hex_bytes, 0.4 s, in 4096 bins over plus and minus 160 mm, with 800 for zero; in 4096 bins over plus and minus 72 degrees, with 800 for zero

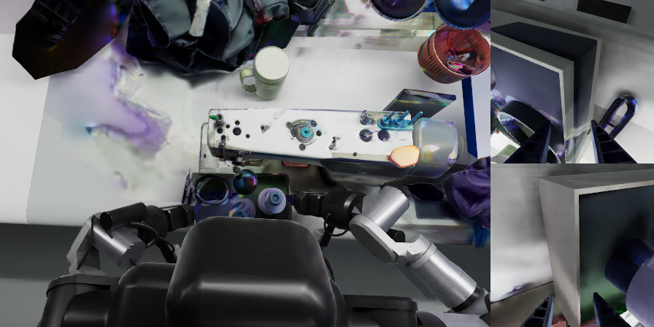R 126 1008 137, -50 85 18, -86 -50 -5, 36. L -138 1009 110, 47 84 26, -86 50 -5, 37. Camera 1063, 0 97 22, 100 0 0

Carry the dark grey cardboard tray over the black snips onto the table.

800800800800800800FFF8027F980A7FD801802FFF
